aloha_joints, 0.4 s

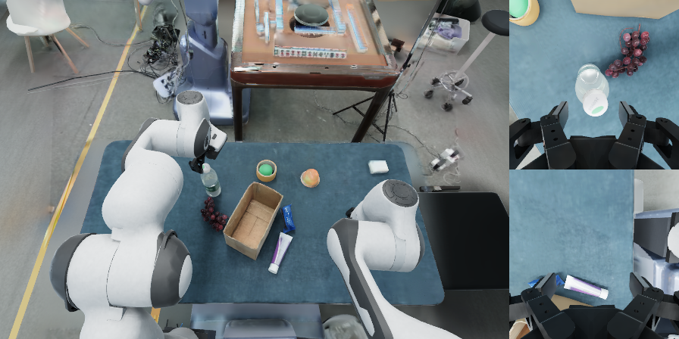R joints 1 -40 -1 -154 0 113 46, 326 -246 303, -2 1 -100, -100 1 2, 85. L joints -4 12 2 -111 0 121 62, 595 231 243, -3 0 -100, -95 32 3, 60. Camera 71 35 1136, 50 1 -87, 7 -100 3
[-0.062, 0.209, 0.031, -1.933, -0.006, 2.118, 1.084, 0.70, 0.016, -0.704, -0.014, -2.696, 0.004, 1.974, 0.800, 1.00]

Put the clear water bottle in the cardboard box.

[-0.063, 0.222, 0.031, -1.998, -0.011, 2.217, 1.080, 0.71, 0.016, -0.704, -0.014, -2.696, 0.004, 1.974, 0.800, 1.00]
